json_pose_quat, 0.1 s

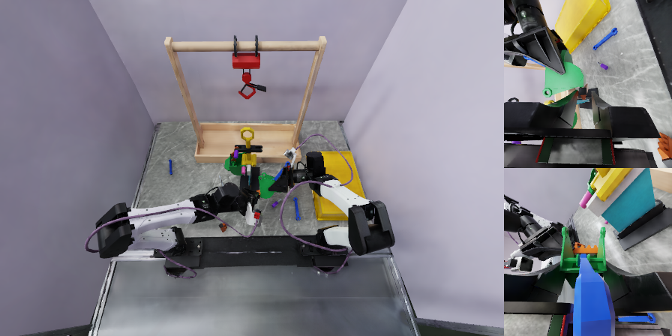R 219 -92 174, 11 97 -24, 64 -25 -72, 70. L 165 -19 168, 25 -84 -49, -67 21 -71, 31. Camera -184 0 968, 53 -1 -85, -1 -100 0
{"right": {"position": [0.219, -0.092, 0.174], "rotation": [0.563, -0.750, -0.239, -0.253], "gripper": 0.070}, "left": {"position": [0.165, -0.019, 0.168], "rotation": [0.082, 0.377, -0.775, 0.500], "gripper": 0.031}}

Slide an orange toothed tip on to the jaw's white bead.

{"right": {"position": [0.220, -0.092, 0.172], "rotation": [0.561, -0.749, -0.240, -0.259], "gripper": 0.029}, "left": {"position": [0.151, -0.019, 0.188], "rotation": [0.080, 0.376, -0.773, 0.505]}}
